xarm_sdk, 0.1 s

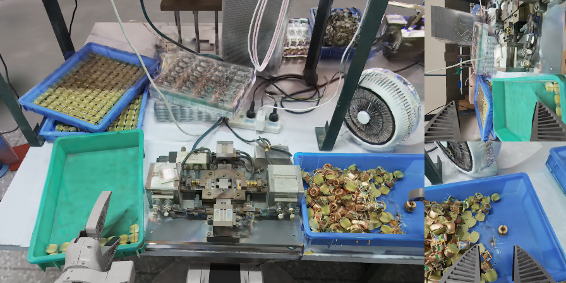R 471 -499 150, 48 -12 -87, -21 -98 2, 51. L 361 258 211, 93 0 -36, -36 -3 -93, 119. Camera -39 -3 911, 67 4 -74, 4 -100 -2
right.set_servo_cartesian([470.7, -499.1, 149.8, 178.5, -29.6, -11.3])
right.set_gripper_position(364)
left.set_servo_cartesian([361.3, 258.3, 210.7, -111.3, -1.5, -89.4])
left.set_gripper_position(841)

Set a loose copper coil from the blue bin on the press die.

right.set_servo_cartesian([504.5, -519.6, 116.0, 179.9, -26.2, -15.4])
right.set_gripper_position(366)
